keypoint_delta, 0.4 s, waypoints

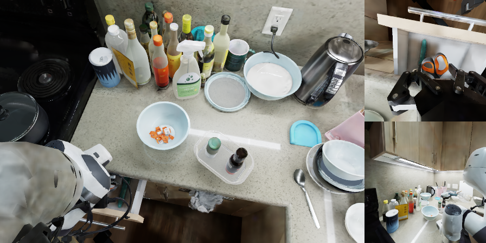R -265 854 178, 10 99 -1, -99 10 1, 74. Camera 805, 1 89 45, 100 -1 0

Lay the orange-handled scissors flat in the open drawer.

R483523476442509531520491537
